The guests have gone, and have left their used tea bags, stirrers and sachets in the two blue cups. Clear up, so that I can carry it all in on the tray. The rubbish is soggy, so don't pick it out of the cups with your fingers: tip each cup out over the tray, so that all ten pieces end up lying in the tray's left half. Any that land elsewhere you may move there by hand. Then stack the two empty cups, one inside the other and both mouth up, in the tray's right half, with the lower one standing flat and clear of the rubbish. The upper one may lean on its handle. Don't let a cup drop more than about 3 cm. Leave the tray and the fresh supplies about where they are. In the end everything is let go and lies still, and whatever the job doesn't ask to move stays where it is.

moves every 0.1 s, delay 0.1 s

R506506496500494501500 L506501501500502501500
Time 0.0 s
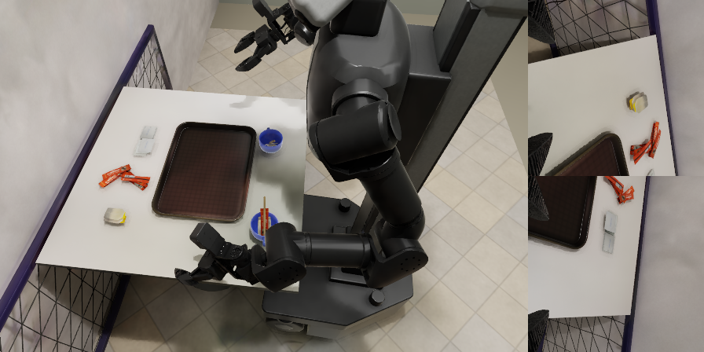C554 R471704514419559492490500599093e587693482 L446737352427557537544499590093e577689341

R511513492500488502500 L511502502501504501500
R520523493499486502500 L521505501501507501500e516483477
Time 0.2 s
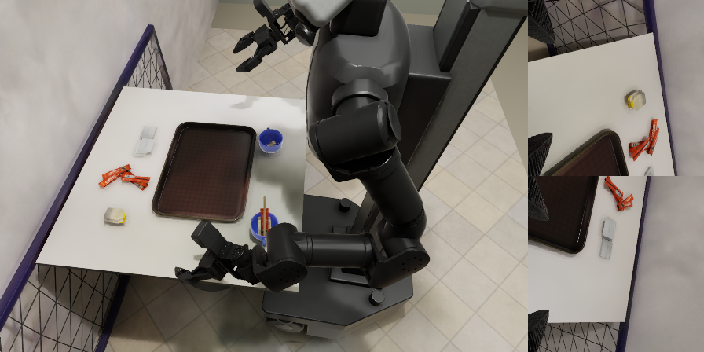C554 R472704512419557486482499598093e589693482 L448736352427556539546499589093e578688340

R522525491498485502500e536481506 L526505501501509502500e519477470
R524527492498485501500e535479518 L533510499500511501500
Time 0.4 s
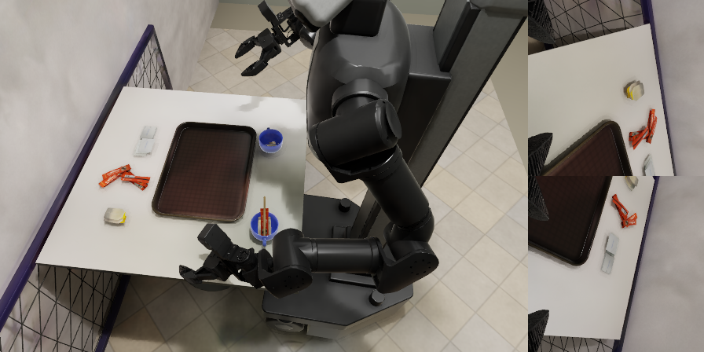C554 R476709509420553473468500595093e597689482 L453736354428553545553499585093e582684335

R524526493499483501500 L535509501501511502500
R523526491498483501500 L535508501502511502500e515477478
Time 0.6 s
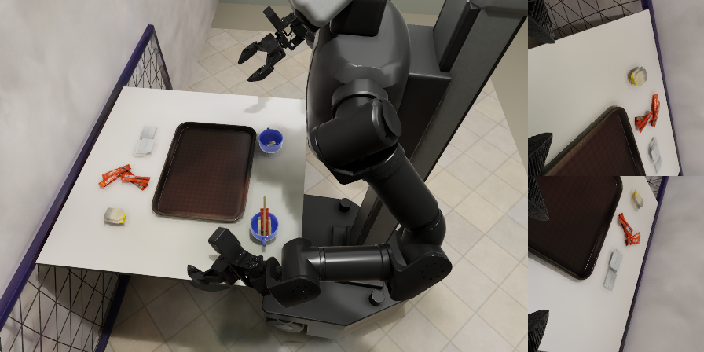C554 R479712507422552465459499591093e601686484 L458737354431552550558499581093e585680332

R521525491498483502500e514484525 L535509501502511501500e511476475
R521524490498483502500e511484530 L536511501501512501500
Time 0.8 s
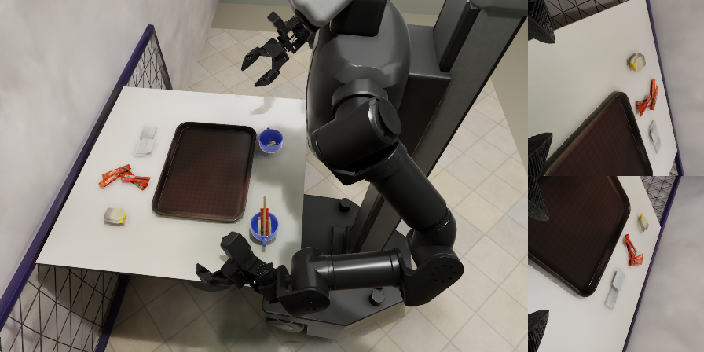C554 R483717505426549454447499585093e604684488 L464738355434549557565499576093e588676329

R523527490498483500500 L535509503502512501500
R521525489497483501500 L534509502502511501500
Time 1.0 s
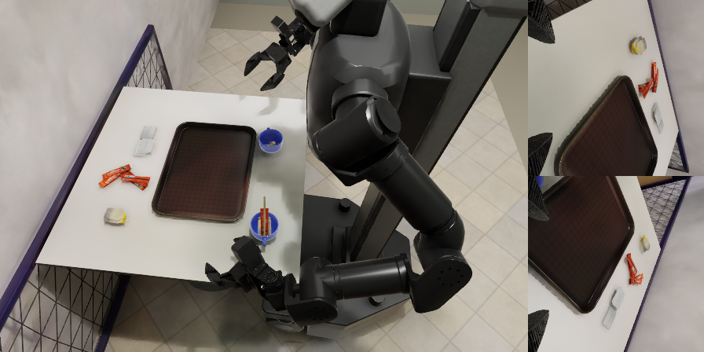C554 R488721502432548445436499577093e605681494 L471739356438547563571499570093e590673326

R519523489497483502500 L534507502503511502500
R518522489497483501500e486500522 L535508502503512501500e499490487
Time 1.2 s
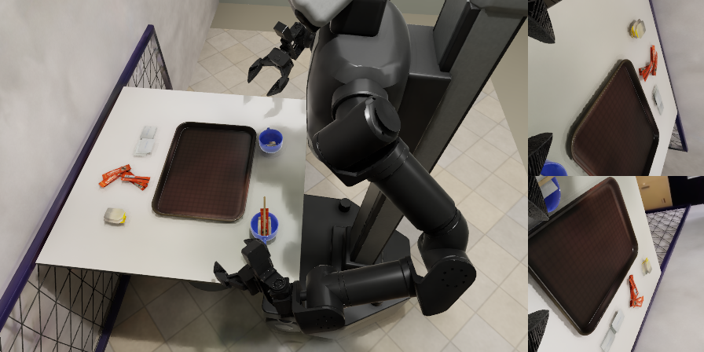C554 R492726500439545435427499568093e604681497 L478740357443545569577500563093e591671324

R518522489496483501500e483501523 L534508502502512501500e497491487
R518522489496482501500 L534508503502512501500
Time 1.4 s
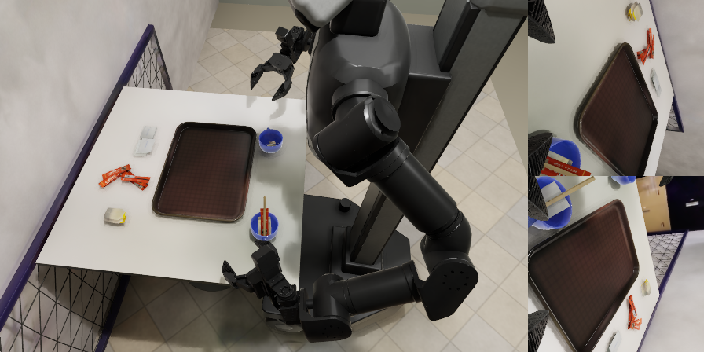C554 R496730497447543427419499558093e601681501 L485741358449542575583500556093e591670322

R518523489496482501500 L534508504503511501500
R508513494498490501500 L520505501502506500500
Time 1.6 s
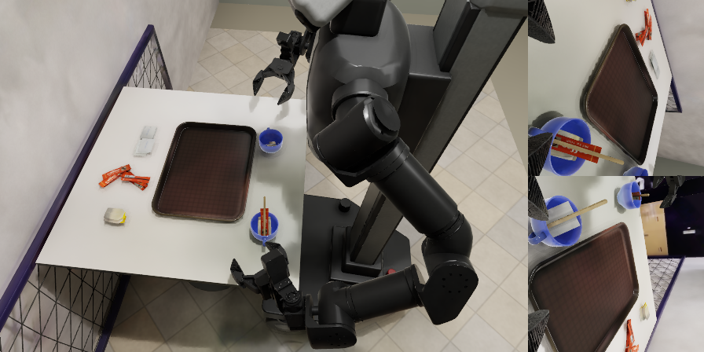C554 R502735494461540417410500543093e596682505 L494742359457539581588500547093e590669321

R507511495498492500500e489496518 L517505501502505500500
R511512493498489501500e486494522 L520503503502508501500
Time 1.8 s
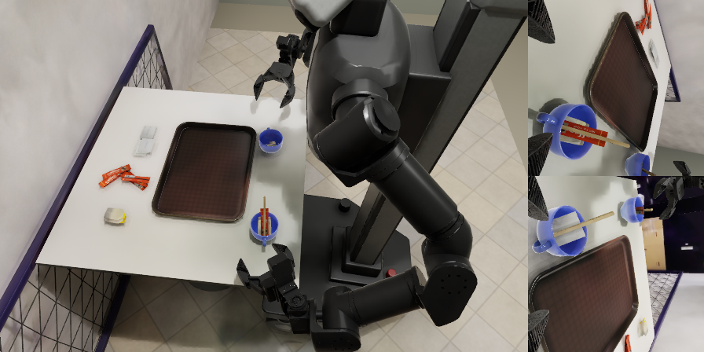C554 R503737493464538415408499538093e592682509 L497743360460538583590500544093e590669320

R512515494498489500500 L520505502502507500500
R507508495499494500500 L510502501501504500500
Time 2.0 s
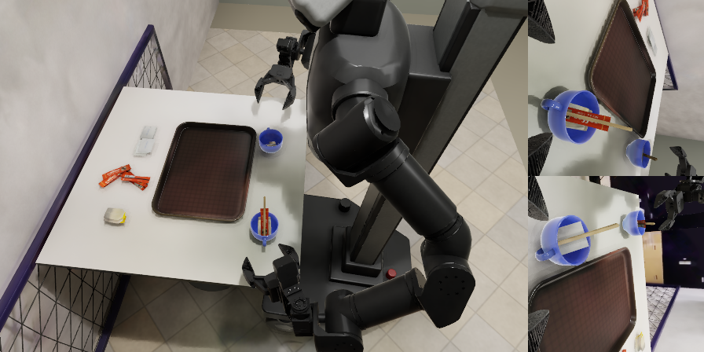C554 R505739492470537412405499532093e590681511 L500744360463537585592500540093e589669320

R504506497499496500500e492494514 L509502501501503500500
R506506497499494500500e490492518 L510501501501504501500
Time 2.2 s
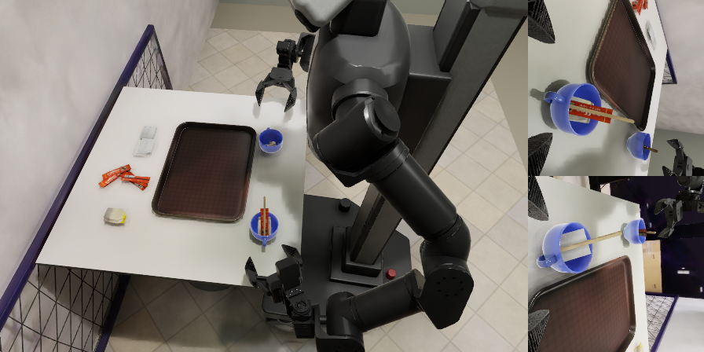C554 R506741491473536410404499528093e587681514 L503744361466536587593500537093e589669319

R508509497499494499500 L510502501501503500500
R505506496499495500500 L507502501501503500500
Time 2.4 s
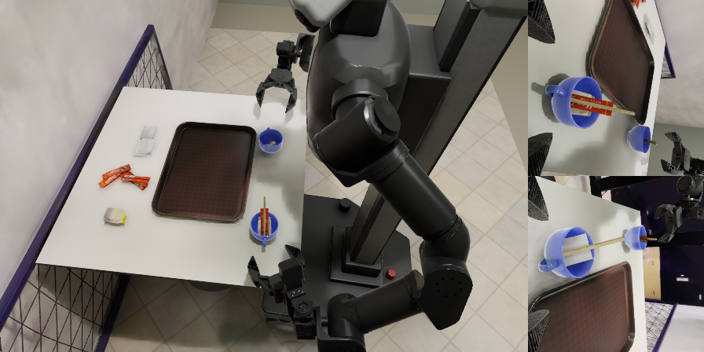C554 R508742491477536409403500524093e586680516 L505744361468536588594500535093e588669319

R503504497499496500500e492496510 L506501501501503500500
R502503497499497500500e492493513 L505501500501502500500
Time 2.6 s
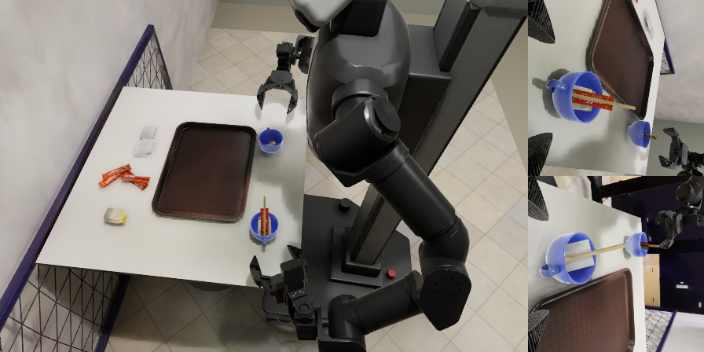C554 R509743490480535408402500521093e584680517 L506745361470535588594499533093e588670319

R505505498500496499500 L506501501501502501500
R505505497500496500500 L506501501501502501500
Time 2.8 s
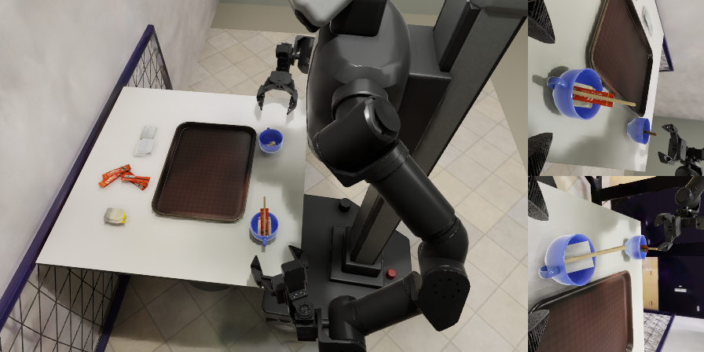C554 R509744489482534408402500519093e582679519 L507745361471535589595500531093e588670319

R502503499 L505501501
R501502499e495496507 L502501500
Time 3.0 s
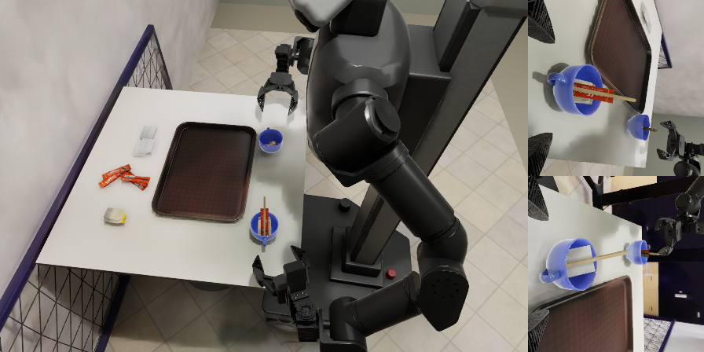C554 R510744489484534407401500517093e581679519 L508745361472534590595500530093e587670319

Re496495508
R502501500
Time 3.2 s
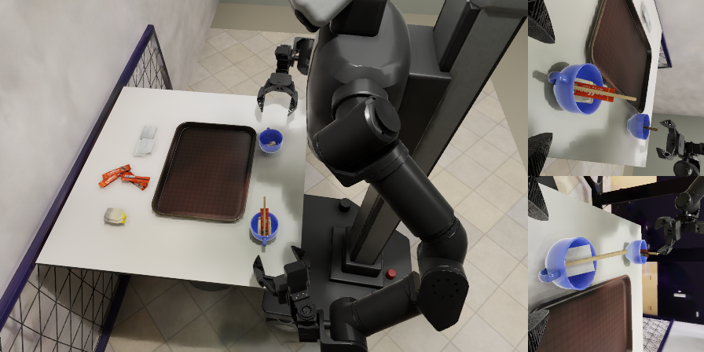C554 R510745489484535407401499516093e581679520 L509745361472534590595500530093e587670319

hold
hold
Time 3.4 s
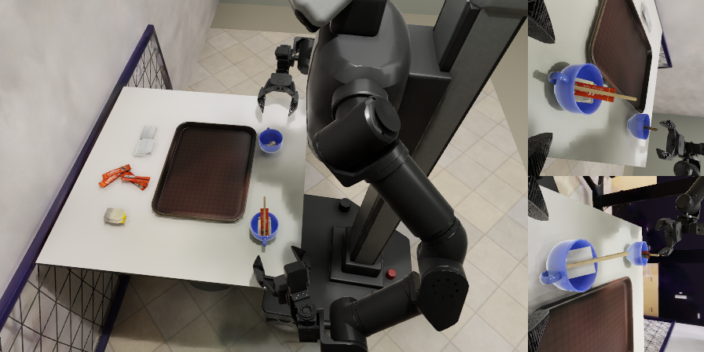C554 R510745489485534407401500516093e581678521 L509745361472534590595500530093e587670319

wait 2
R499504492 L498503508
R497507485 L495507517
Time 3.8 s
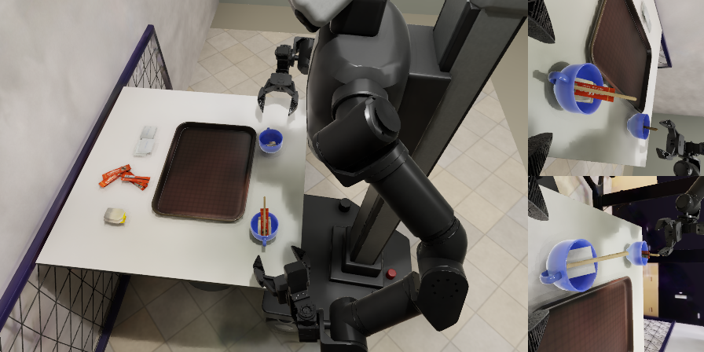C554 R510745488484535408401499516093e581679520 L509746362472534590595500530093e587671320

R496510475 L492510526
R495512470 L490511531
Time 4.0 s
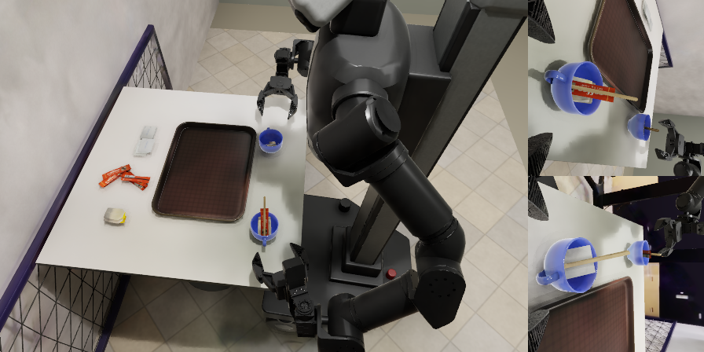C554 R510747485484535408401500516093e581679519 L507747366472534590595500530093e587672321

R497508476e497503498 L493508524
R496507477e497503498 L493508525
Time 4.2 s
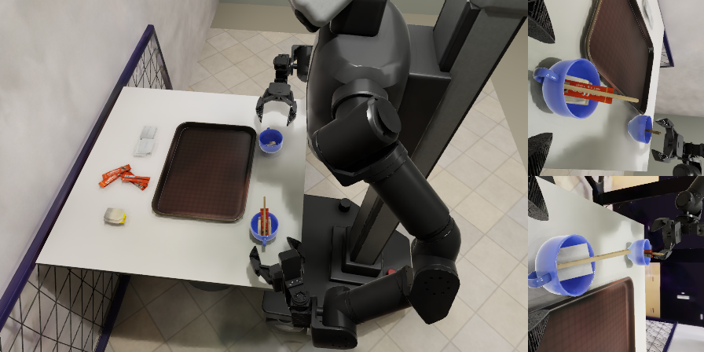C554 R509749479484535408401500517093e581681518 L506749371472534590595500530093e586674323

R496510473 L491511529
R497506479 L494506521
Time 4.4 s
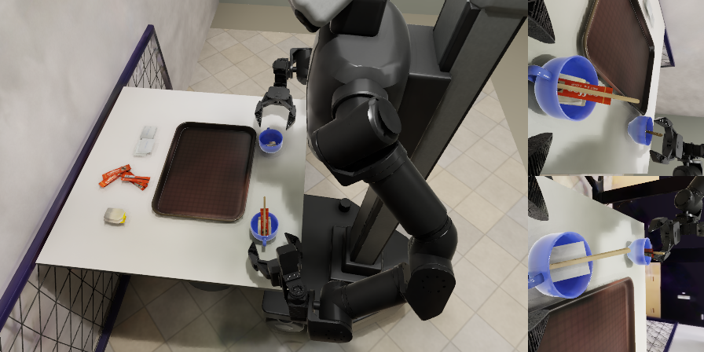C554 R508751474484535408401500517093e581681517 L504752376472534590595500530093e586676325

R498505483 L494505517
R496507482 L494508520e493506501
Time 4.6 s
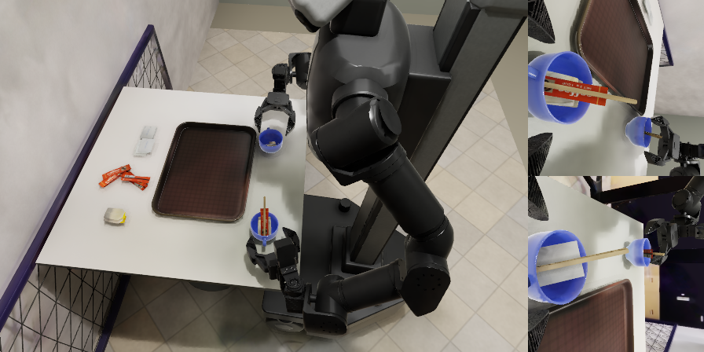C554 R507753470484535408401499516093e581683515 L503753381472534590595500530093e584678327

R497506480 L494507521e492505499
R497505484 L498506516
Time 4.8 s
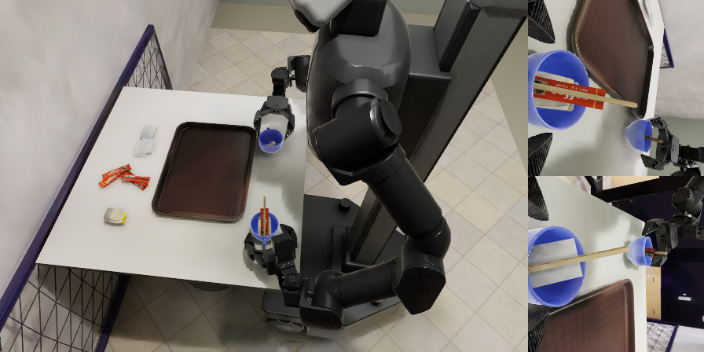C554 R507754466485535408401500516093e580683514 L501754384471533590595500531093e584679327

R498503492499500500476 L498504508500501499477
R500500497499500500476 L499502503500501499477
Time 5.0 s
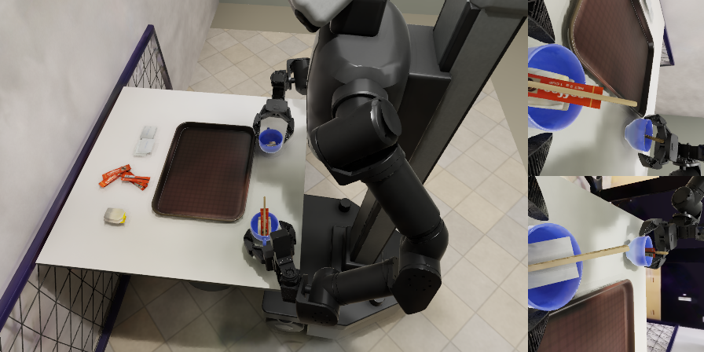C554 R506755464485534407401500516091e580684513 L501755387472534590595500530091e583680327

R500500500500500500481 L500501500500501500481
R500500500500500500486 L500500499499500500486
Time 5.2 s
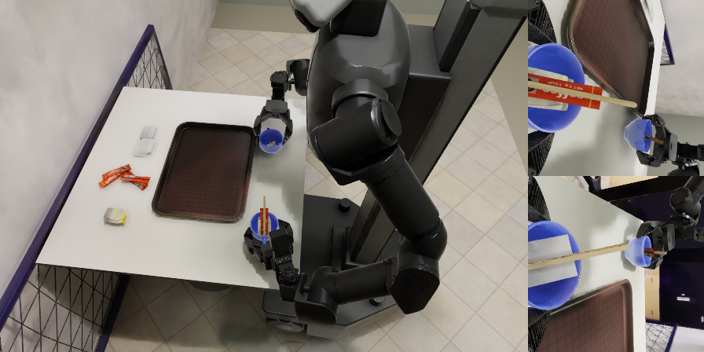C554 R506755463485534407401500516084e580685513 L500755388472533590596499529084e582680327

R500500500500500500486 L500501499499500500486
R500500500500500500486 L501501499500500500486
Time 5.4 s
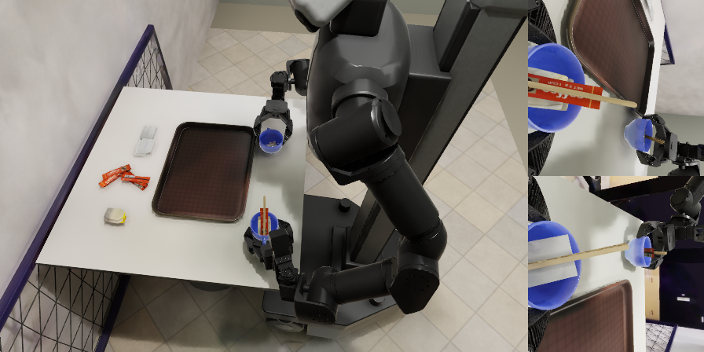C554 R506755463485534407401500516085e580685513 L500755388473534590596499529085e582680327

R500489500 L500497499
R500478500 L500494499
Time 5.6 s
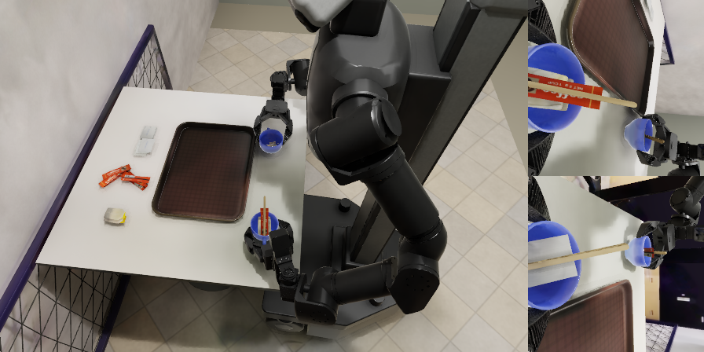C554 R506754463485534407401500516085e581684513 L501755388473534590596499529085e582680327

R491474492500501500490 L500489500
R483476484499503498490 L499487500
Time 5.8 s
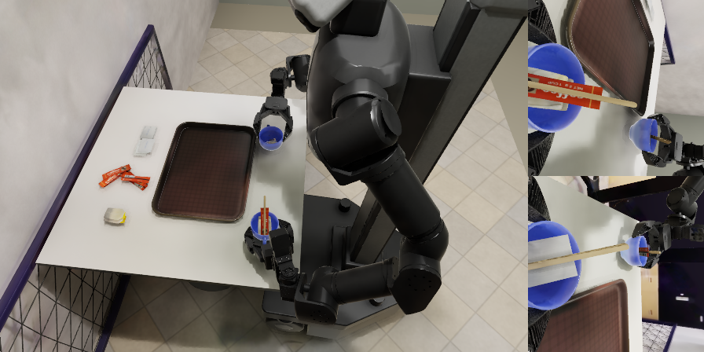C554 R505750463484534407401501517085e583682515 L501754388473534590596499529085e583679327

R483478482499503498490 L499488500
R481487481499504498490 L498487500e504492491
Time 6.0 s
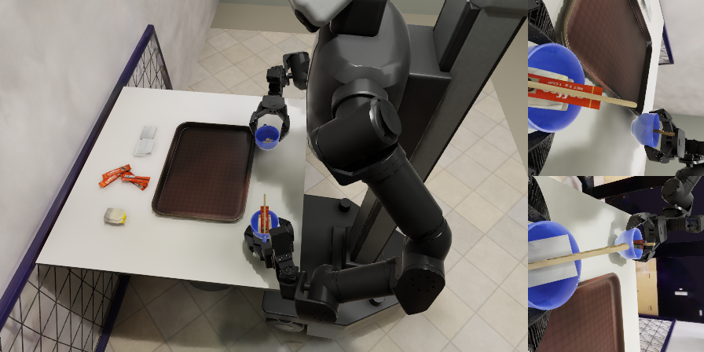C554 R501745458482534408402504520085e585681516 L501752388473534590596499529085e584678326

R477494477499505498490 L496485500e504491491
R474495473499506498490 L496484501500500501490
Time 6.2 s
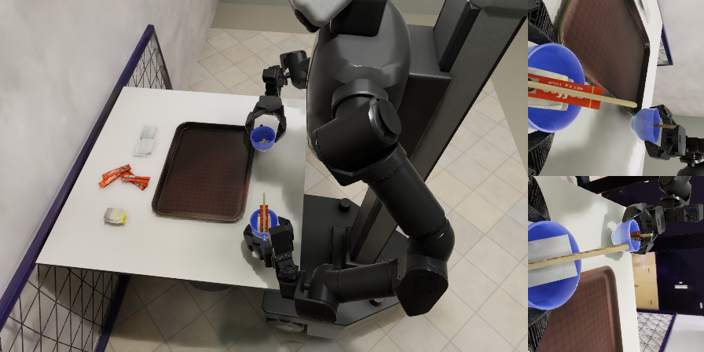C554 R498744456480535408403505523085e585681516 L500750387472534590595499530085e585677325

R482495482499503499490e498509488 L497489501
R483495482498503499490e496510487 L492491501500498500490
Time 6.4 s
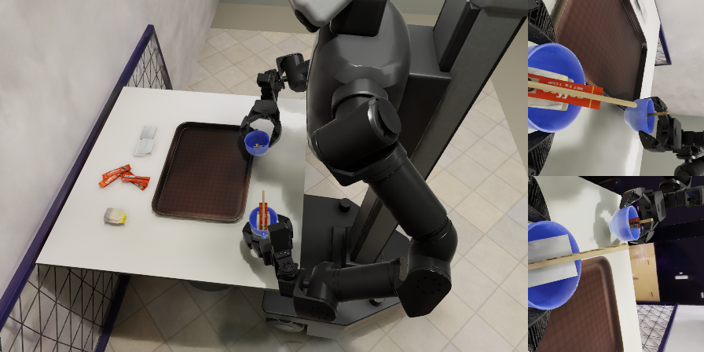C554 R493744451477535409404507527085e584683513 L500747388472534590596499529085e585675324

R475497479499506497490 L487490501500497500490
R472494473499506498490 L484487502500497501490
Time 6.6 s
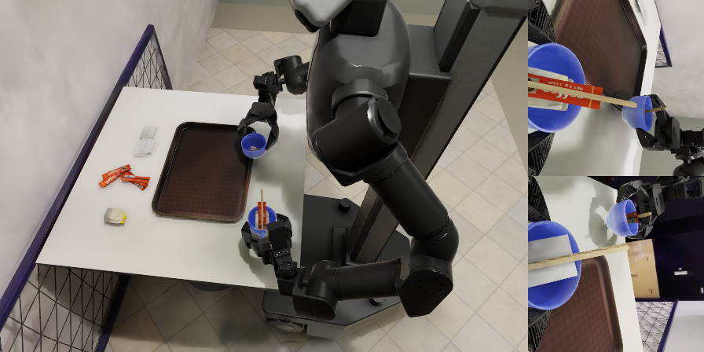C554 R488744446474535410406511531085e583685510 L497745388471534589595499531085e586675324

R482494482498503500490 L490491501
R482495482498503499490 L489493501501497501490
